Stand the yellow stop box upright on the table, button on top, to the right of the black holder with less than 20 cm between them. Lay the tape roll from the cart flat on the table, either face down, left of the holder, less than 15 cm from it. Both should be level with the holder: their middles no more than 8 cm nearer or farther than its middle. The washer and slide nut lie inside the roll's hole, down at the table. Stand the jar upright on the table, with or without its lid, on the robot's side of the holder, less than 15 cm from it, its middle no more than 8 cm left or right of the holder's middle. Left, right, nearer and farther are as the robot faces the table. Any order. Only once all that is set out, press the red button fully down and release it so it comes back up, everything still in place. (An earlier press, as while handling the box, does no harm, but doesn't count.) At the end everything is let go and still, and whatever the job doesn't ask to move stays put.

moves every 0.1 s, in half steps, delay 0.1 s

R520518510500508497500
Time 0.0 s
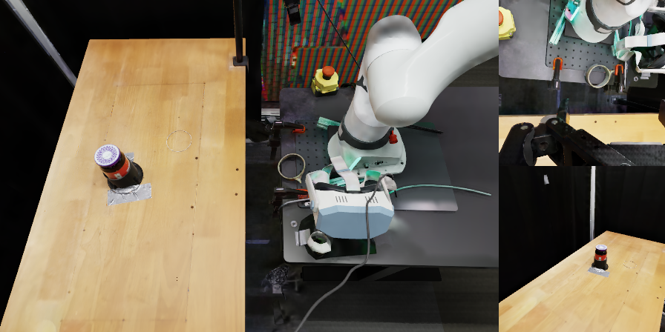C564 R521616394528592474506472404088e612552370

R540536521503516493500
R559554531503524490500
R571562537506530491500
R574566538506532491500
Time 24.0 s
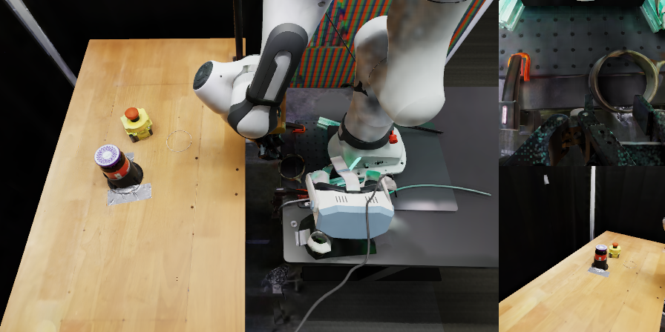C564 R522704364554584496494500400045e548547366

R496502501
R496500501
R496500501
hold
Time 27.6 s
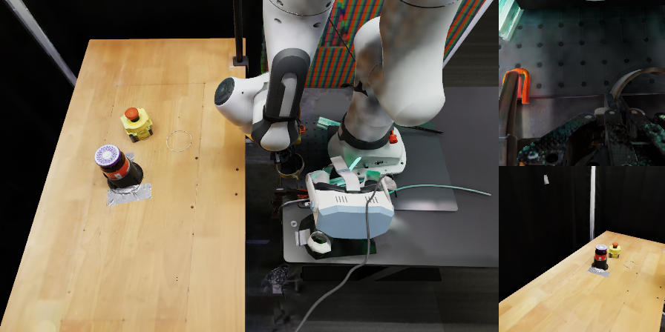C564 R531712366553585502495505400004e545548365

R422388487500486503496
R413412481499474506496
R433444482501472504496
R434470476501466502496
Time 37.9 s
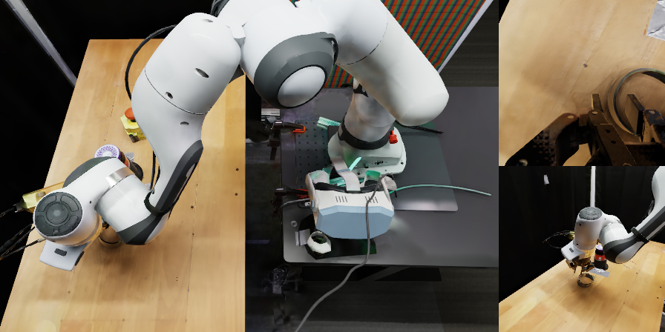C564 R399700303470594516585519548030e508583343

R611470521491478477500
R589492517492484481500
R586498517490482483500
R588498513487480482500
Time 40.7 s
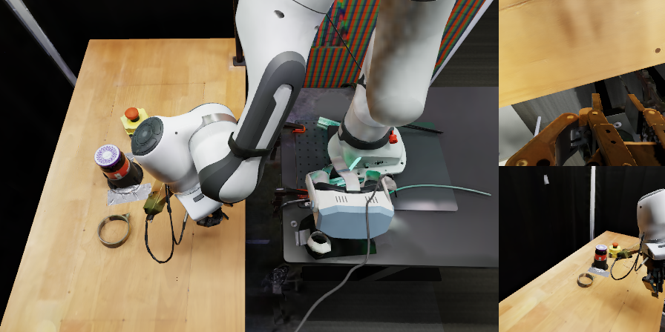C564 R487691313532595496526495596030e543549360

R573482509489480485500
R552482504490486490500
R554492503490486490500
R557500501489484488500
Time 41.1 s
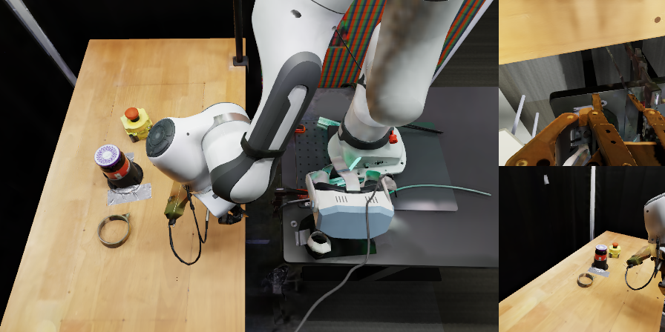C564 R498691315540592498516496599030e547547359

R569508500489482485500
R549506497490488490500
R545520490492494496500
R544534486493500500500
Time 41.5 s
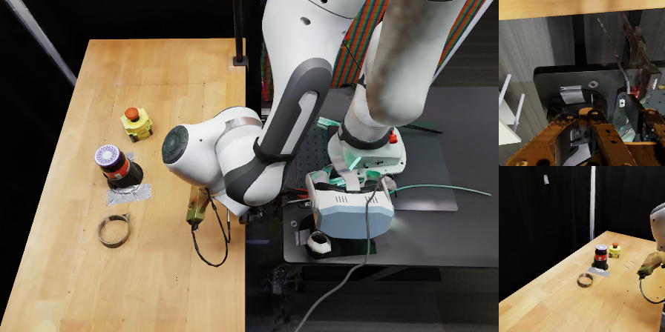C564 R510693317548588500506497600030e549547358

R549548479492502503500
R535544480492504506500
R531556475492504506500
R528566470492506506500
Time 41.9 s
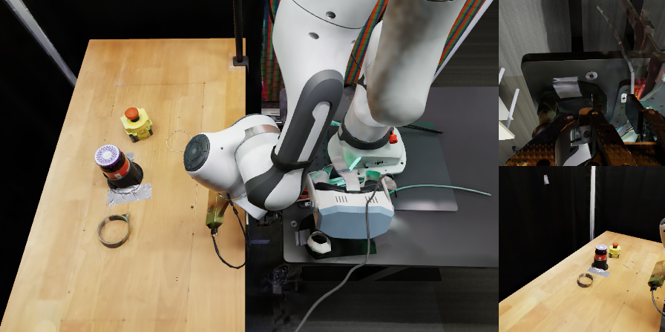C564 R520700318548588502503496600030e548547357

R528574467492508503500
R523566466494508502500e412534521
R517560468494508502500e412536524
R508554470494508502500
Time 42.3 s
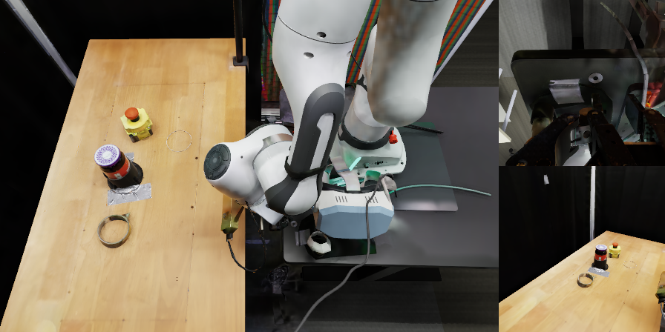C564 R527708317548588502502497600030e542550358

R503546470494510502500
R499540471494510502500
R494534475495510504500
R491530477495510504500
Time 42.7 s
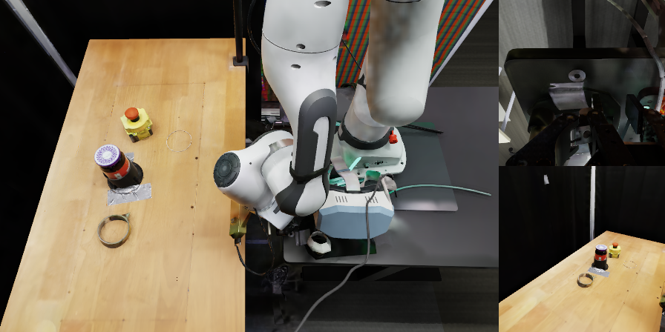C564 R531713315549587500502498600030e535552359

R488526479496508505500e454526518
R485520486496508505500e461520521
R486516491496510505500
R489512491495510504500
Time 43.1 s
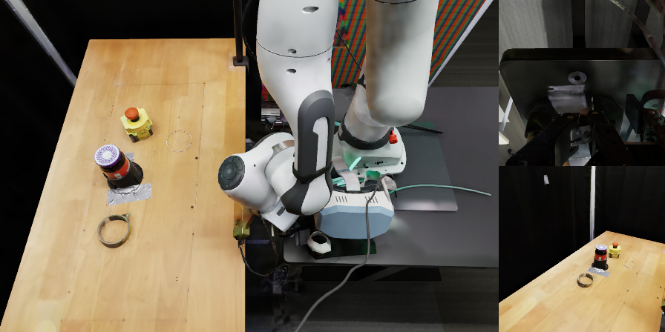C564 R532715316548588501502498600030e532554360

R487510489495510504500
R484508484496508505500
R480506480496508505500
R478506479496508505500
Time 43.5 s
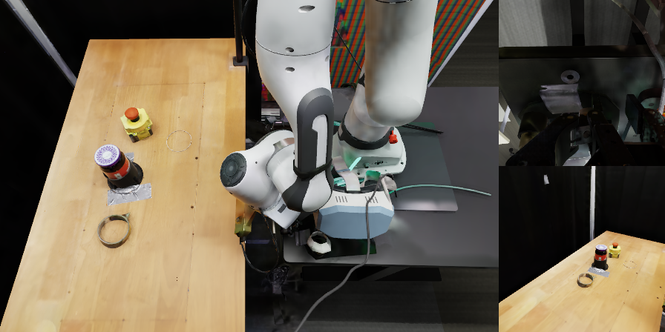C564 R534716317549587500503498600030e532554361

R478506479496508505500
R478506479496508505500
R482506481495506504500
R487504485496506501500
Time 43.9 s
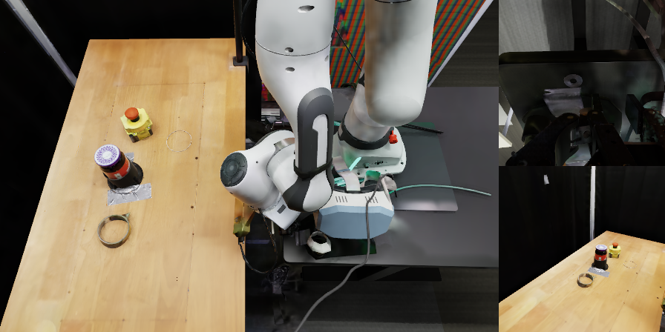C564 R532716316547588499504499600030e531554361

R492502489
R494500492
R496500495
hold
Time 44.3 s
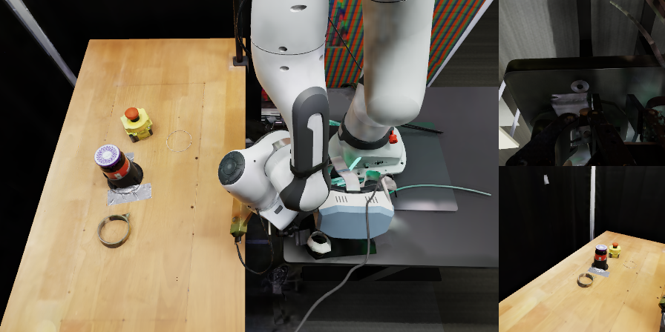C564 R531717315547588496507500600030e530555363

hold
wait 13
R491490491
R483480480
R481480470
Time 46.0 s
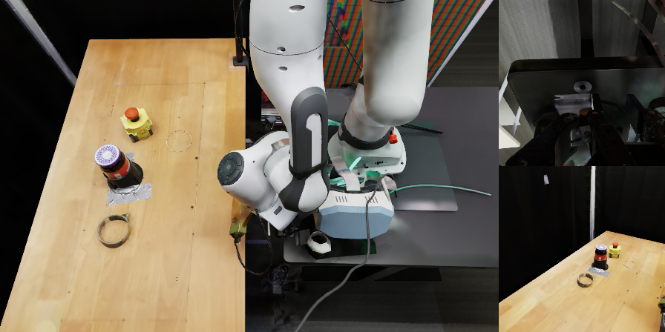C564 R530716314547588496507501600030e529556363

R480482465
R485488469
R489492471
R494494477
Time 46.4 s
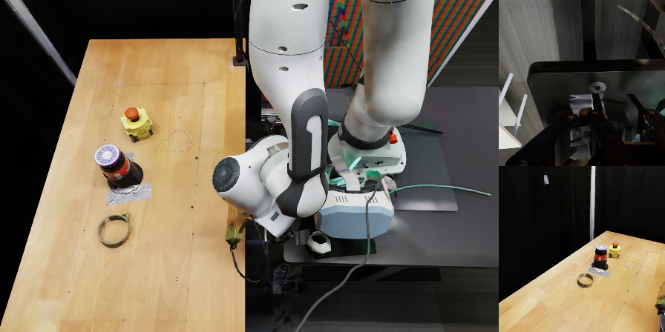C564 R528715310546589497506501600030e530555362

R497502482
R502508486e478514504
R505514489
R506518488
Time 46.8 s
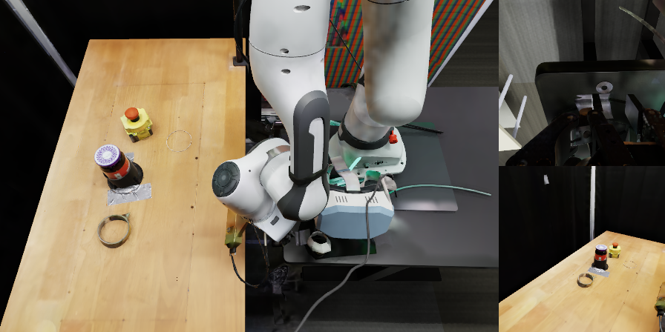C564 R528714308546589498505499600030e530556361

R505516486
R499514486
R498512487
R493512487
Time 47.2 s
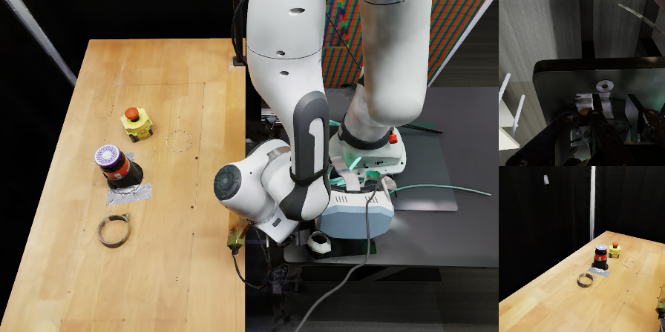C564 R529715308547589498505499600030e528556361

R495510489
R495510489
R496510491
R499508491
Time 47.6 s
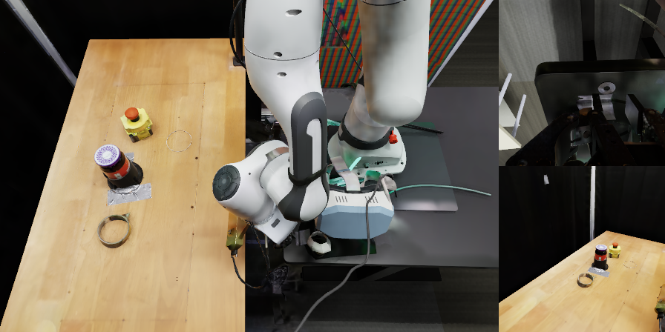C564 R528716307547588498506500600030e527557361

R499504496
R500502497
hold
hold
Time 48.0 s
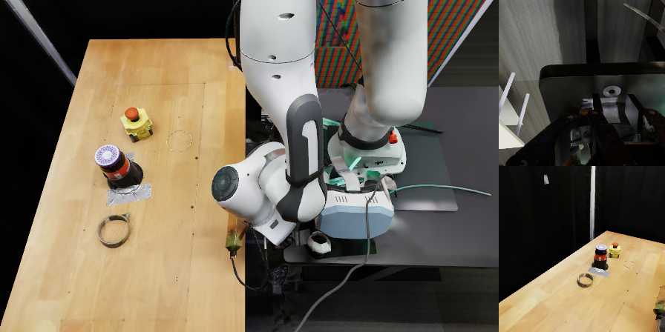C564 R529717306547588496507500600030e525558361

R498502501
R500506503
R501508502
R503510500
R503508498
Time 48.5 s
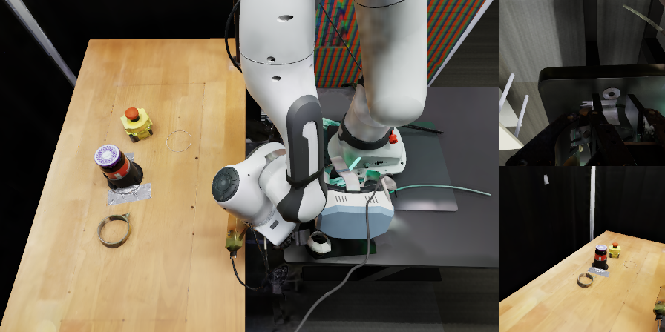C564 R528717307547588497507500600030e525559361

R502506499
R502504499
hold
hold
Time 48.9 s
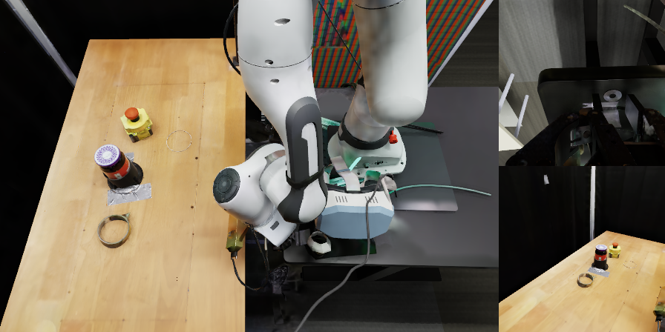C564 R529718307547588497507500600030e524559361

hold
R503502500
R503504500
R503504500
R504504499
R504502499
R503502500
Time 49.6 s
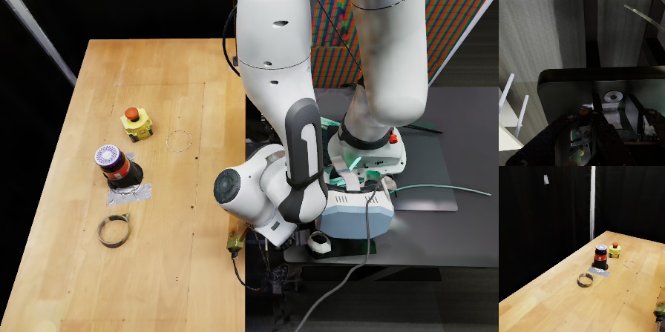C564 R529719306547588497507500600030e523560361

R503502500
R504502502
R504502502
R504502502
R504502502
R504502502
R504502502
R507504503
R507504503
R507504503
R500500500
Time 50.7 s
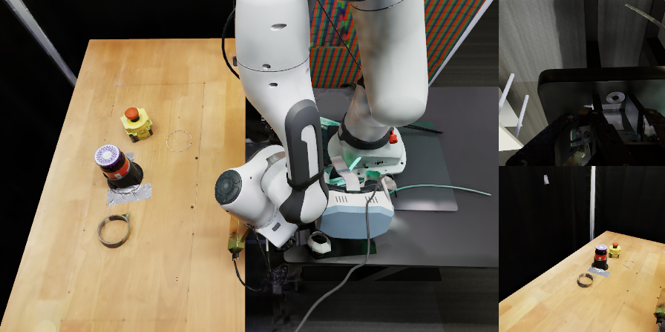C564 R530720306547588497507500600030e523560360

hold
R500498500
R500496500
R500494500
R501492502
R501490502
R501488502
R501486502
R501486502
R501490502500500500470
R500492503500500500470
R501492504500500500473
R501494504500500500482
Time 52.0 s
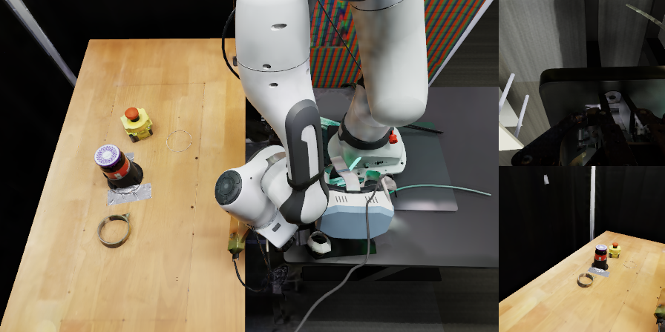C564 R530719306547588496506501600018e523560360

R501494504500500500483
R501494504500500500483
R501494504
R501494504
R502494506
R502494506
R501494504
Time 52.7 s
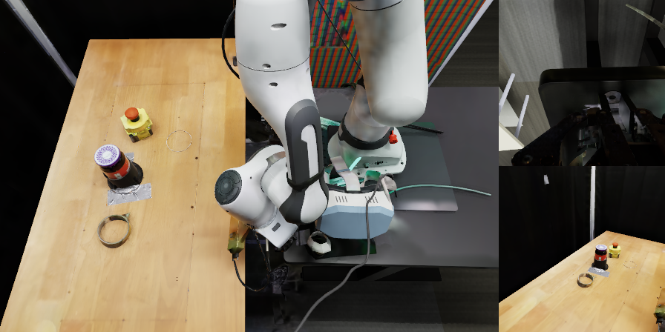C564 R530719306547588496507501600017e523560361

R500494503
R501494502
R501496502
R501496502
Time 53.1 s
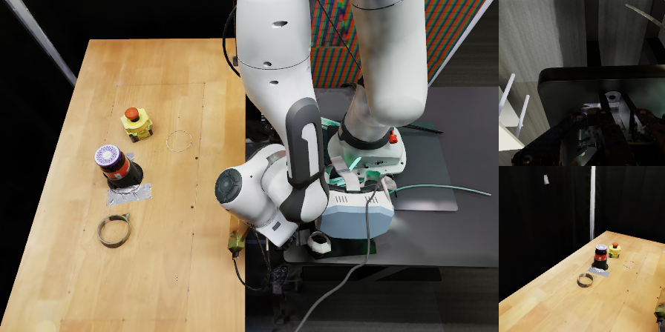C564 R530719306547588496507501600017e524560361

hold
hold
hold
hold
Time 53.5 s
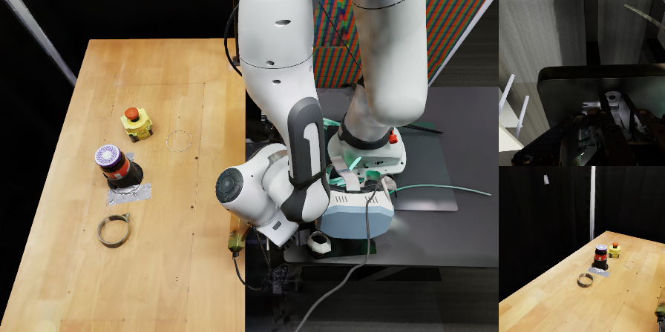C564 R530719306546589496507501600017e524559361

hold
R500494500
R500490500
R499486498
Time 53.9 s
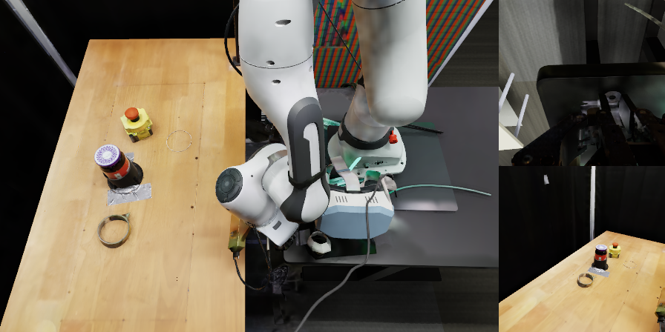C564 R530718306547588496507501600017e525559361

R498484501
R482462503
R469438505
R441406508
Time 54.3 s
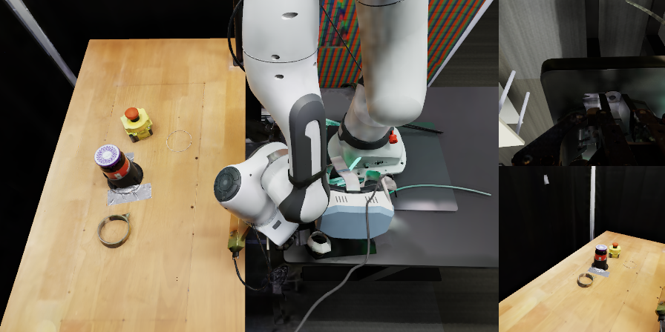C564 R530715306548588496507501600017e528557362

R415384509
R398400509503500508490
R393424508504500512490
R396448506504500512490
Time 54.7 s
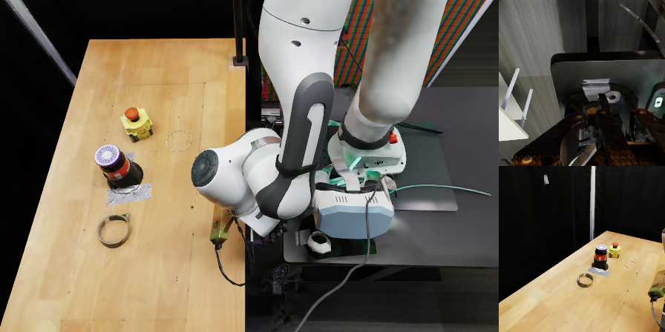C564 R517700308546589496507500600017e540550362

R423466499500500507490e493502515
R417480498500500507490
R407490501500502507490
R396496499500504507490
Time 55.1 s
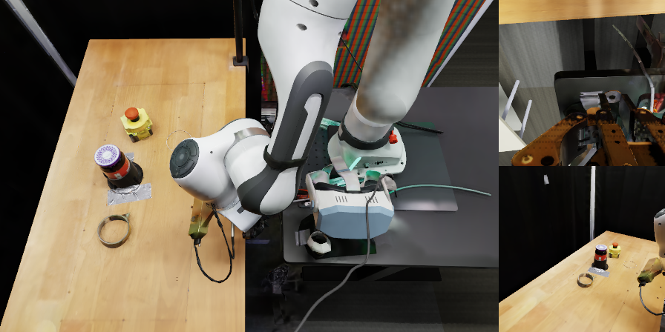C564 R506695309541591498506500600017e543549362

R411500493501506504490
R408506492500506503490
R404508490501506504490
R394510490499506506490
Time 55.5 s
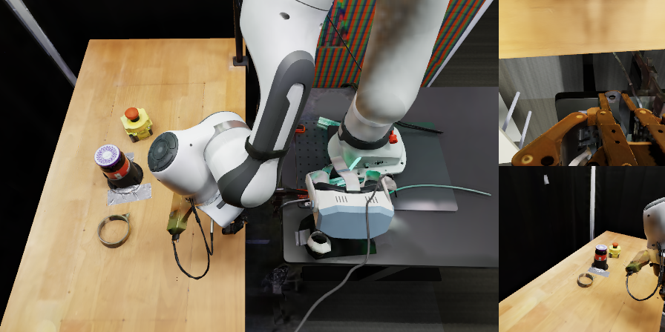C564 R495694310537593498506500600017e539550364

R410510488501506504490
R407512488501506504490
R403514488502506506490
R394514490502506506490
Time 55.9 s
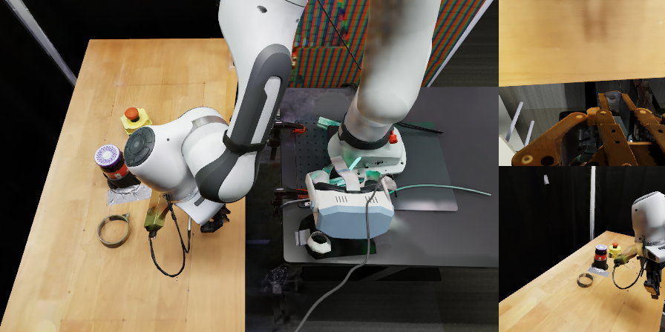C564 R483693310533594497507501600017e534553367

R410516491502506506490
R407518493502508506490
R402520494504508505490
R392520494505506506490
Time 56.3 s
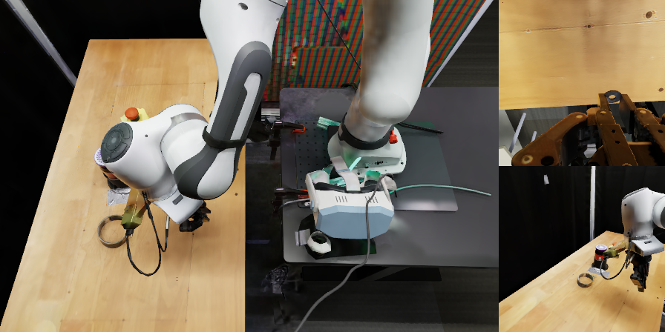C564 R469691310528596497508501600017e528556369

R407522493504506505490
R404524493504506505490
R399526496502508506490
R390526498503508508490
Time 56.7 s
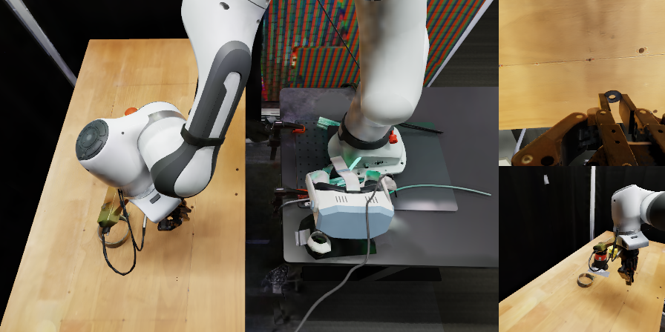C564 R459690310525597497509501600017e524559369

R406528499505508506490
R403530498505506506490
R399532496505506506490
R388530499506508508490
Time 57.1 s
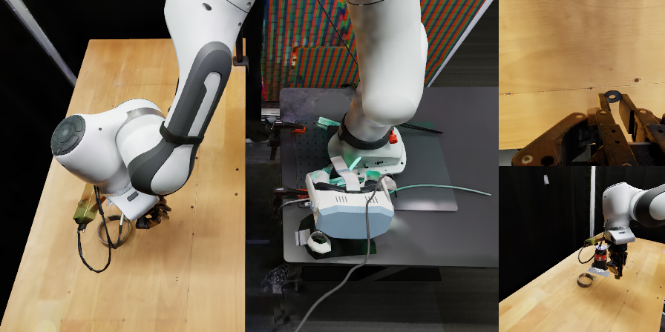C564 R446689310520598496509502600017e519563370

R403532498505508506490
R402538497506508505490
R398542495506506505490
R388546495506506505490
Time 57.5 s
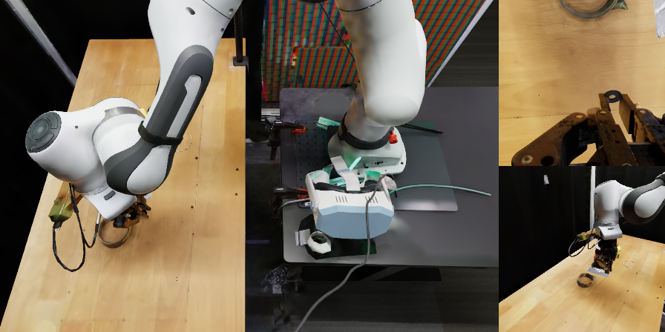C564 R434688310516599496510502599017e514568369

R404546493505508504490
R403556491504508502490
R399562489506506501490
R389568486506506501490
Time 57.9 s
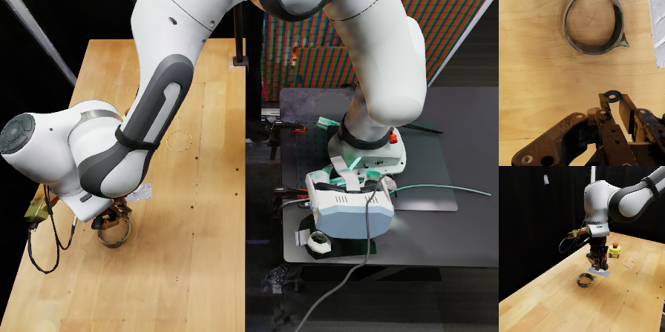C564 R422689309514599496511502599017e508575367

R403566488506504501490
R416588489504502499490
R428604493506502498490
R442600498507502500490
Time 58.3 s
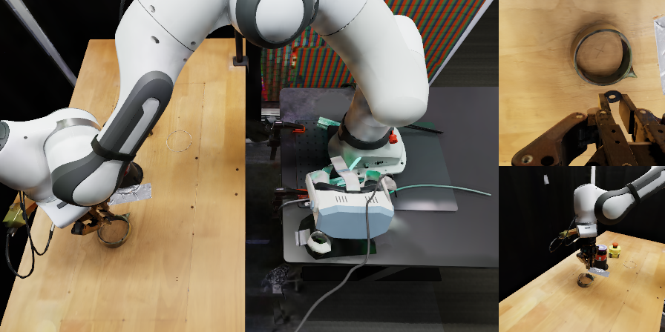C564 R411693307514599495513503599017e502586364

R456594500507502500490
R468582503507500500490
R476570508508500501490
R480562510508500501490
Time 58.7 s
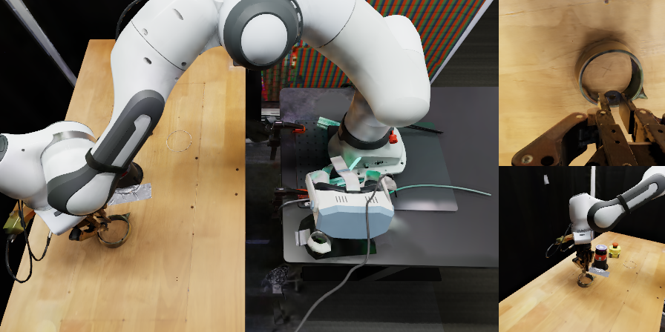C564 R407700306515599495513503599017e498593362

R483558510508500501490
R484558509508500501490
R485566511508500501490
R487572512510500503490
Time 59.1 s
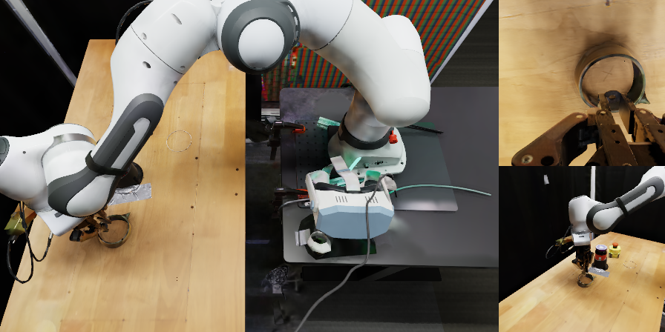C564 R407702306515599495513503599017e497595361

R487568512510500503490
R485568511508500504490
R484566509506500505490
R484568509506500505490
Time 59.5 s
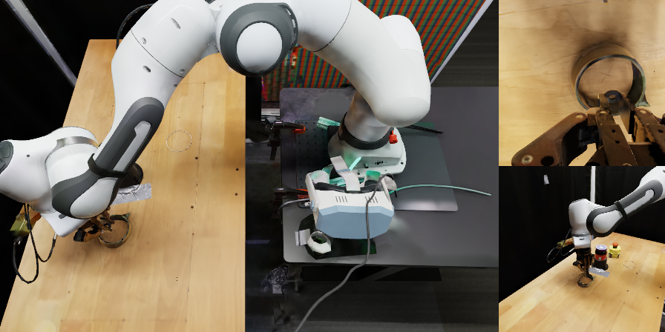C564 R408705307516599496513502599017e497596361

R484570509506500505490
R486570508506500505490
R486566508506500505490
R483560507506500505490
